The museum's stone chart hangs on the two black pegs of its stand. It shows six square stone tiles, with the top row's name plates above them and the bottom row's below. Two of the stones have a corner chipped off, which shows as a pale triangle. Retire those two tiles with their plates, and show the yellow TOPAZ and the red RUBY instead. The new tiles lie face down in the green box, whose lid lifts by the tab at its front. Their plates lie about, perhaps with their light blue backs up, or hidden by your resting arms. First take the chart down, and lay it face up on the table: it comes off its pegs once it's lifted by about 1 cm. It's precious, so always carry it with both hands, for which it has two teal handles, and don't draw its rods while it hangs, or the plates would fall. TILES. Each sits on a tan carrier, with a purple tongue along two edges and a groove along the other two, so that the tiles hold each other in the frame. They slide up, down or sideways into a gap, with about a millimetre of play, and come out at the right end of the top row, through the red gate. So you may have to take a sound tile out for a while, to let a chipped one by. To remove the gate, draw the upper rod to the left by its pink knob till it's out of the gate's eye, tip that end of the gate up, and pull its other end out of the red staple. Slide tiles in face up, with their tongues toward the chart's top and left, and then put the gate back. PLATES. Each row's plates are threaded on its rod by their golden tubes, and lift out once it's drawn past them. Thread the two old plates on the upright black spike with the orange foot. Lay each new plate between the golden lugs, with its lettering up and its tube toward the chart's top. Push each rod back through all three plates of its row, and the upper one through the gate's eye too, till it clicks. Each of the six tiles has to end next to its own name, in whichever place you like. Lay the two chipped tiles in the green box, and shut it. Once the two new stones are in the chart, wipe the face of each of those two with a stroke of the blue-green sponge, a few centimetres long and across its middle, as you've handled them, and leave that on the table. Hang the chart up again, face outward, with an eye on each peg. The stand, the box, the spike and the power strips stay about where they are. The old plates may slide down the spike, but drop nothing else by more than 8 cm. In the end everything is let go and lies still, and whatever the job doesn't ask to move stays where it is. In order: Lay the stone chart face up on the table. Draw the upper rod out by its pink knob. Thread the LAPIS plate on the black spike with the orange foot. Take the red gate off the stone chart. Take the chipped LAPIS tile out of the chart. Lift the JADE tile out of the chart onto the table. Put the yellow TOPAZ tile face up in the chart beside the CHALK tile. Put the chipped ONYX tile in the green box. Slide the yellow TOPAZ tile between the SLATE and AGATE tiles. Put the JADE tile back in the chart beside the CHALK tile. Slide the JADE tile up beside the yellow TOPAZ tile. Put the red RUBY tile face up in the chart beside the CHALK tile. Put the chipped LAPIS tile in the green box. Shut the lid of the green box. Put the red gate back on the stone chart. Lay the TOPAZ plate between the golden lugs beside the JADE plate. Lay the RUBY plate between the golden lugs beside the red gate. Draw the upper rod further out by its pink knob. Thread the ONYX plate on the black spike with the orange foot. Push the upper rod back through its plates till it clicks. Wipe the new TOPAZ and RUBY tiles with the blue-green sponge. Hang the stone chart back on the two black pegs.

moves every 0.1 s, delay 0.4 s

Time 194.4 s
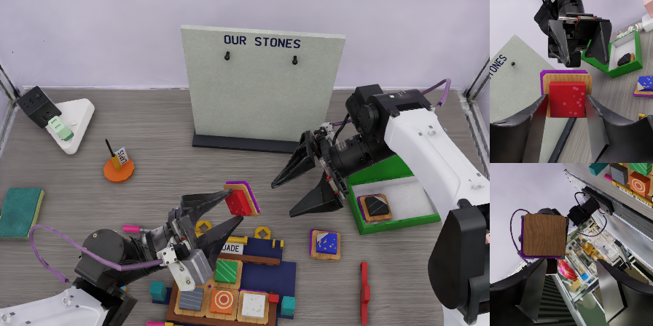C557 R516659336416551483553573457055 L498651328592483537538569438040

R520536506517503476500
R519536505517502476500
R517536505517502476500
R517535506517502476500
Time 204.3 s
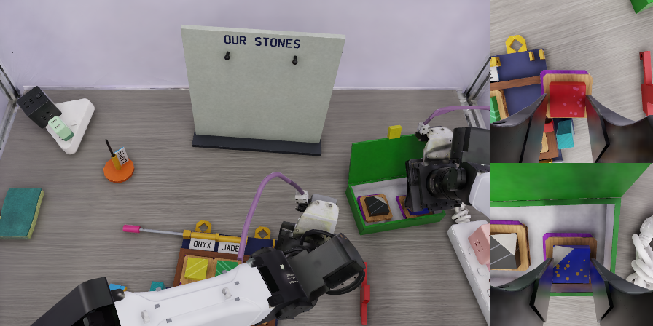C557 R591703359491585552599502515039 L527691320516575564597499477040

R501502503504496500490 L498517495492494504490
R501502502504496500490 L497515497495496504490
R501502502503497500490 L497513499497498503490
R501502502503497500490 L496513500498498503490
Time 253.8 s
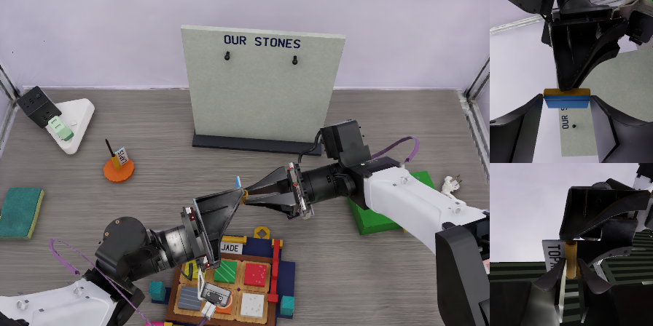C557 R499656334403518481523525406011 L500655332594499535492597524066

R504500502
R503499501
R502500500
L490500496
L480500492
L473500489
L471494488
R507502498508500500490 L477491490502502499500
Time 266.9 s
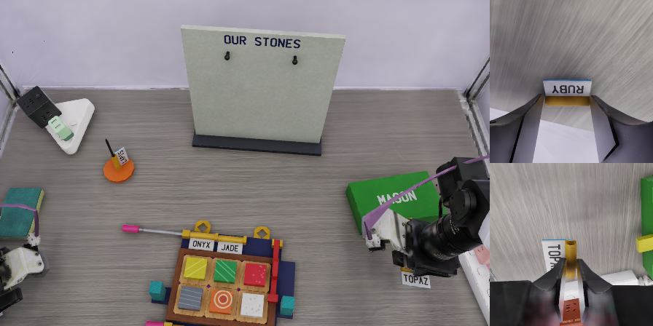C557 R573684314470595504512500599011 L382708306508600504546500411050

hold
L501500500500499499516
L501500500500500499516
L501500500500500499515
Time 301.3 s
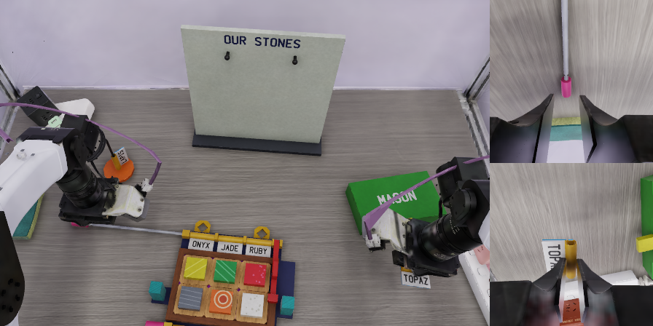C557 R573684314469595504512500599011 L425698345508600499487500401026

L542495499502495504500
L543497499502494504500
L542501499501494504500
L543507497499494505500
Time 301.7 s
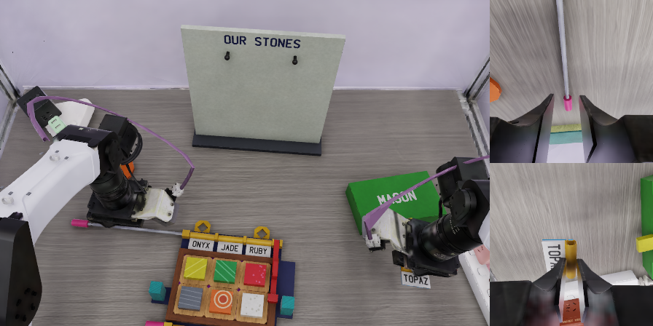C557 R573684314469595504512500599011 L440696343505600499484499401026

L543512496498494505500
L541513496498494506500
L541512495498494506500
L541511496498494506500
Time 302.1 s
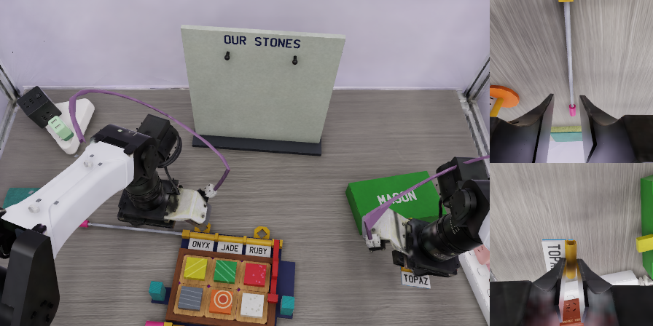C557 R573684314469595504512500599011 L456693343502600502484503401026

L537512496499494505500
L531514496498495505500
L523515495498495505500
L519515498498495504500
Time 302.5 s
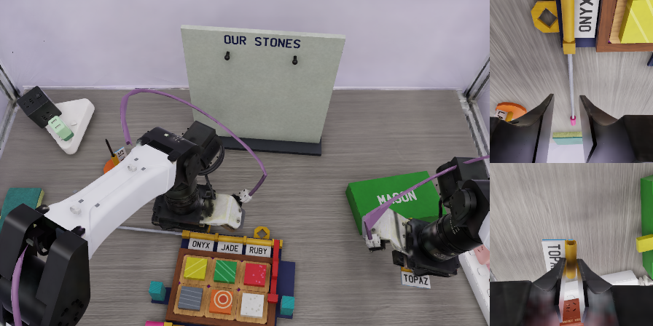C557 R573684314469595504512500599011 L469695342499600502484502401026

L515514498499495504500
L512513498499496504500
L507514499499497503500
L504516500499497503500
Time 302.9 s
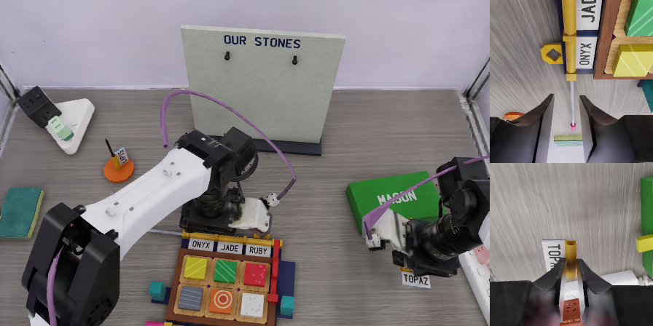C557 R573684314469595504512500599011 L478696340497600502485501401026

L502519501499497502500
L502521501499497502500
L503523502
L503522502
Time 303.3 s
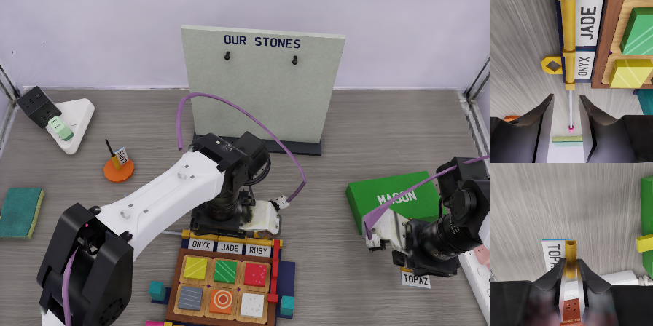C557 R573684314469595504512500599011 L481698340495600502487501401026

L502521501
L502519500
L501518500
L501518500
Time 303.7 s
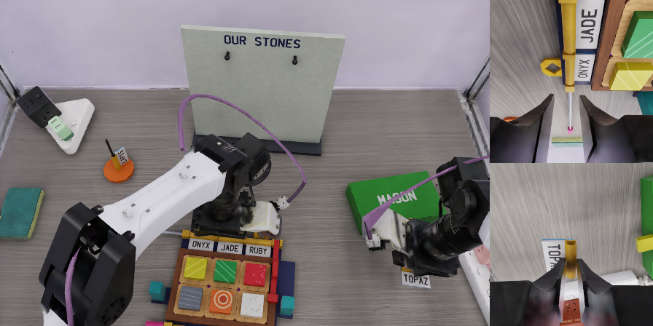C557 R573684314469595504512500599011 L481699340495600502487501401026

L501518499
L500516499
L500511499
L501503500
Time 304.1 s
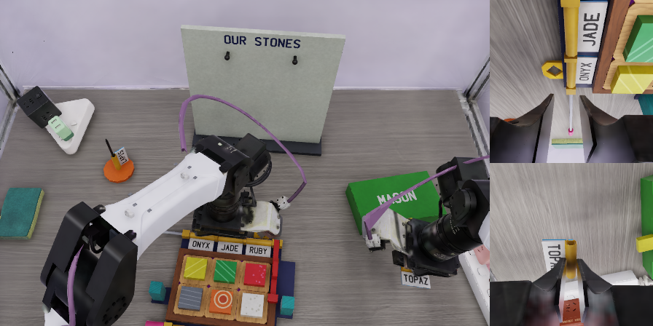C557 R573684314469595504512500599011 L481700340495600502488501401026

L501498501
L501497501
L501497501
L501497501
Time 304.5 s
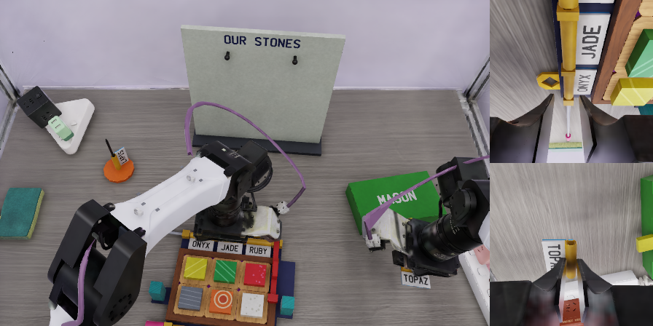C557 R573684314469595504512500599011 L481704340493600500489500401026

L500498501
L500497501
L500498501
L501498500
L501498500
L500498500
L501501500
L501504499500501500500
L501506499
L501509499500502500500
L500512498
L499514497
L499512497
L500508498
L500506499
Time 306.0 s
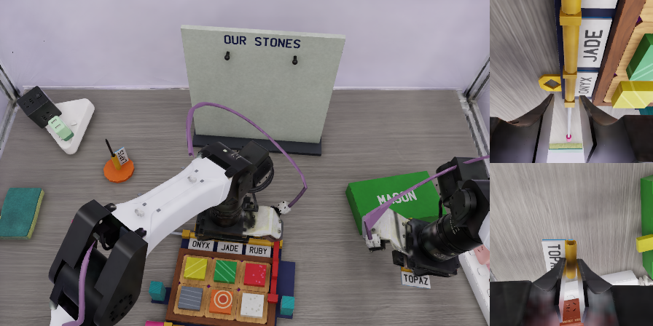C557 R573684314469595504512500599011 L482705340494600501489500401026

L499506499
L499506498
L498506498
L498506498
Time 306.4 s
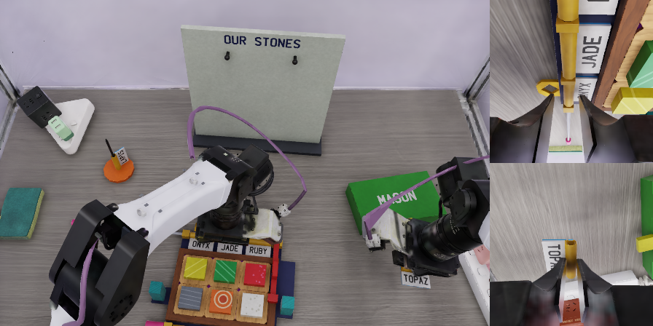C557 R573684314469595504512500599011 L482706339494600501489500401026

L499504499
L500502500500502501474
L500501501500502501474
L500501500500501501484
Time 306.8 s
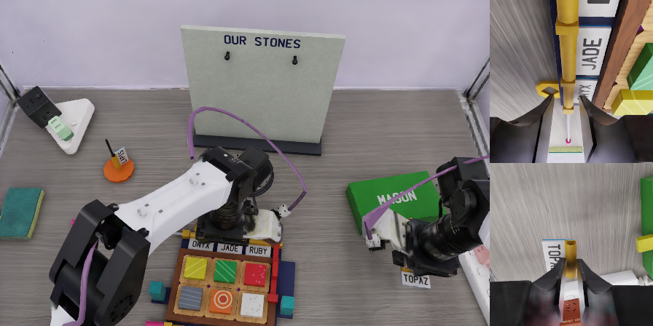C557 R573684314469595504512500599011 L481707339493600501489500401026

L500501500500501501489
L500501500500500500489
L500501500500500500489
hold
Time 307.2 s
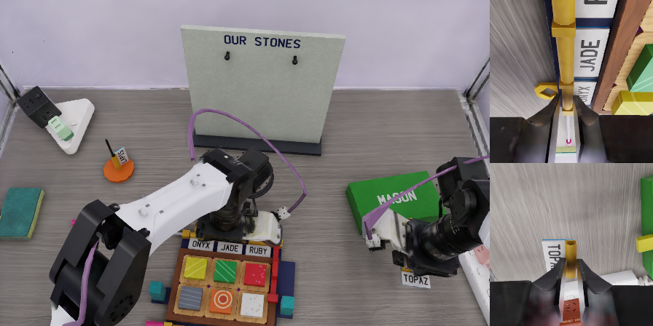C557 R573684314469595504512500599011 L482707339493600501487500401012

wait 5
L500492499
L499483499
L499476499
L500470499
L500467500
L500468500
L493469505504496494490
L486467511508491488490
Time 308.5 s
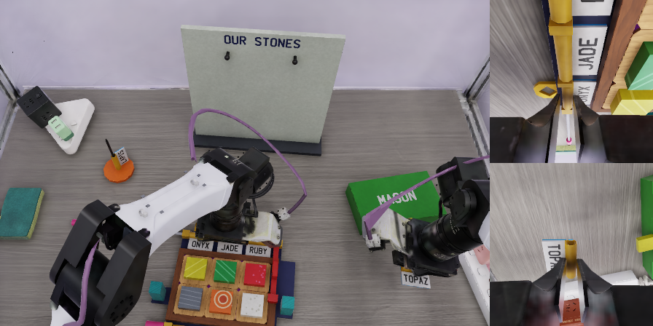C557 R573684314469595504512500599011 L481706339492600501487500401012

L481465516512487483490
L479461522515484478490
L482460528518483476490
L487464528518483475490
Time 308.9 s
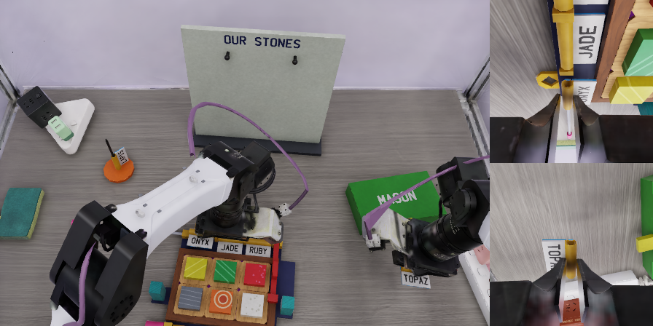C557 R573683314469595504512500599011 L481703339492600500488499401012

L490467527518483475490
L491468527517483474490
L490466528518483474490
L489464530519483473490
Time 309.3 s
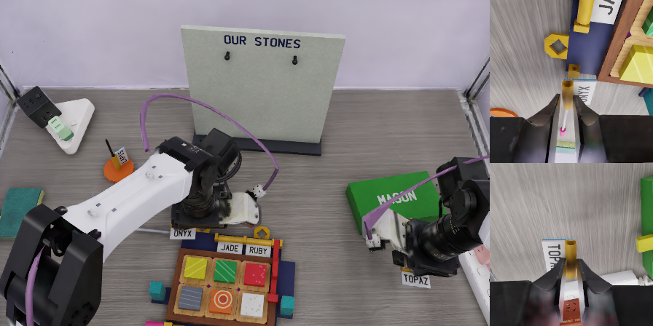C557 R573683314469595504512500599011 L471696343506599511502511401012

R486496504 L491464528518485475490
R472493507 L494464527517486476490
R461490510 L497465525516488478490
R456491514 L497466523516489479490
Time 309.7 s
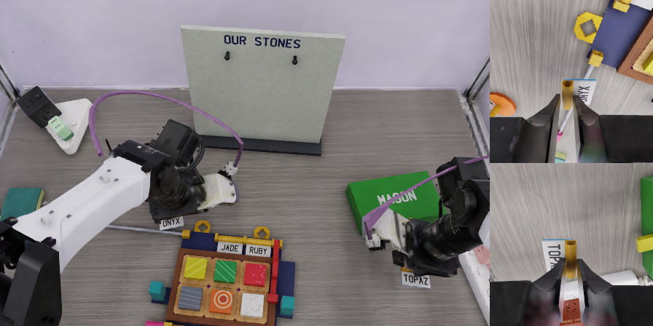C557 R573683314469595504512500599011 L464693348520595524520520404012

R457496515500503500490 L496466522515489479490
R457500517500505500490 L494465523516489480490
R456502519501505500490 L494463524516489480490
R455502521502505500490 L493463524516489480490
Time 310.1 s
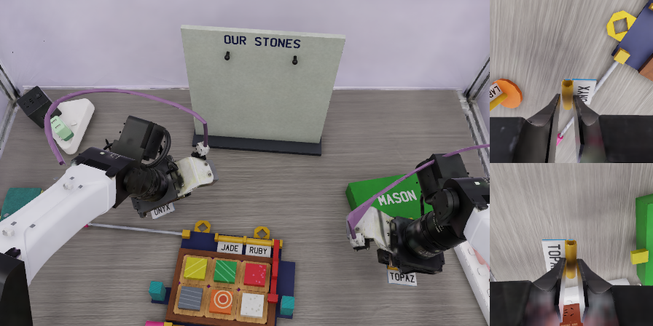C557 R563681315469595502508500600011 L460690352530588537535526410012

R454501522503505500490 L493462523517489480490
R453502522504505500490 L493461523517489479490
R453503522504505500490 L492461523517489480490
R453503522504505500490 L493459524517490480490
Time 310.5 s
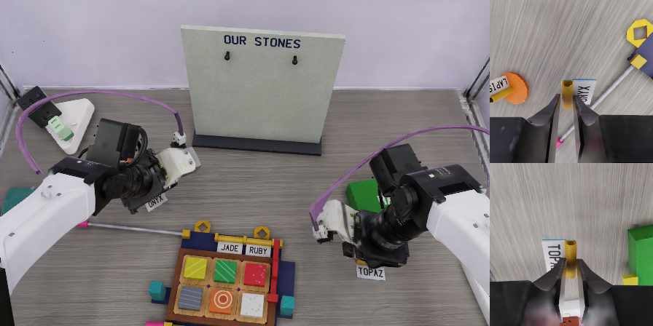C557 R550682318469595500507503600011 L455688356536581547548528417012

R452504523504504500490 L492458525518490480490
R451504523504504501490 L492458524518490480490
R451504523504504501490 L491457523518490480490
R451504522504504501490 L490456523519490481490
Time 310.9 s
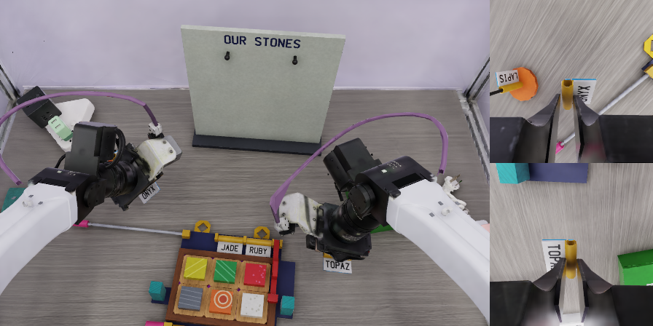C557 R536684322469595500508503600011 L451685360539572558560528425012

R451504522504504501490 L490454523519490481490
R451505521503503501490 L490454522519490481490
R451506520503503501490 L489453523519490481490
R450506519503503501490 L488452522520490481490
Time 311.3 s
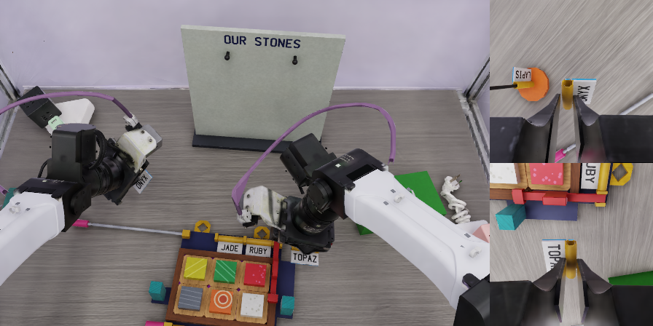C557 R523686326470595500509503600011 L447683364541562567571525434012

R452507516503503500490 L488452521520490482490
R452507515502503500490 L488452521520490482490
R454509514502503499490 L487451521520491482490
R455510513501503499490 L486452521520491482490
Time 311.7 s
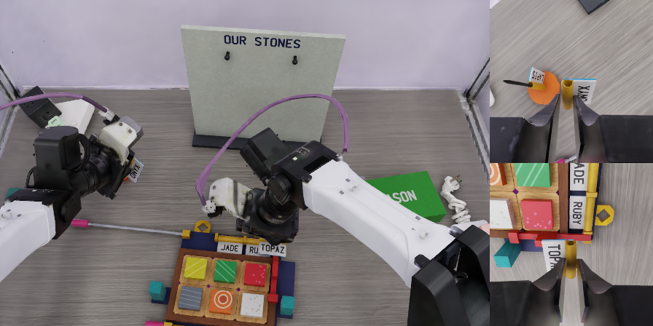C557 R508688331469595501509502600011 L442680368540551577581521445012

R457512512501503499490 L484453521520490482490
R460512510 L485457519519490482490
R465512508 L486462518517491483490
R478508504 L489468514514493487490
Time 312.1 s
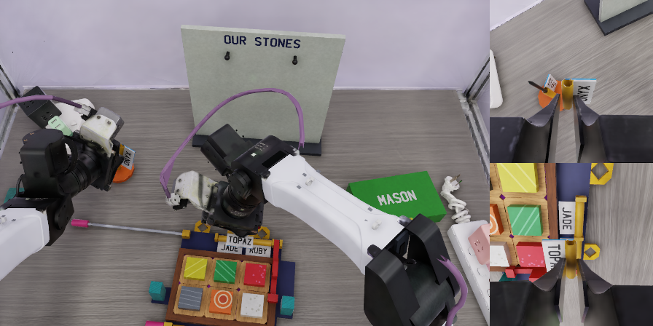C557 R492692337468595503509500600011 L437674373536536586589514457012

R484509502 L487469513513492488490
R488509501 L487469512513492489490
R485509504 L485470512513492489490
R485511503 L485473511512492490490
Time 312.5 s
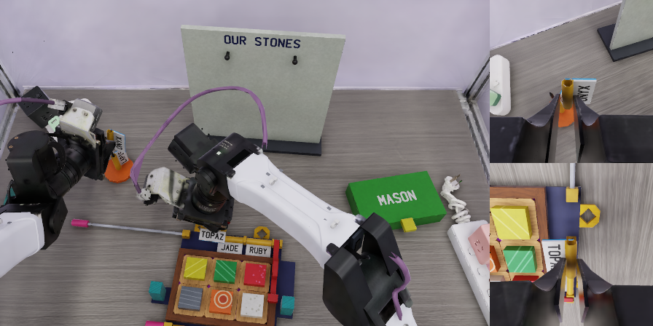C557 R482695340467594503510500600011 L435670376533525591593507464012

R488510500 L487474509511493492490
R492509499 L490478507510495494490
R494508500 L492482506509496495490
R494508501 L493487505508497496490
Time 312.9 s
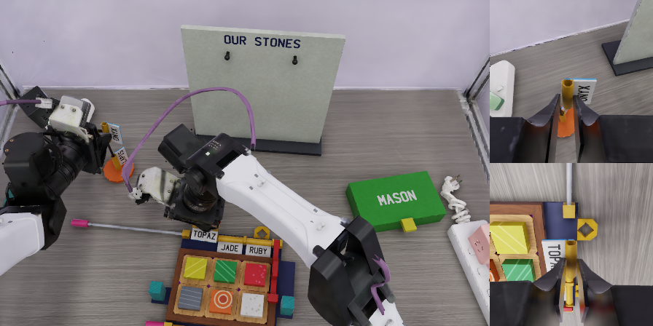C557 R479697341468595503511500599011 L433668378529517594595502470012

R495511502 L493490504507498497490
R495513502 L493488503507498497490
R495512502 L493483504508498497490
R494508502 L494480504508498497490
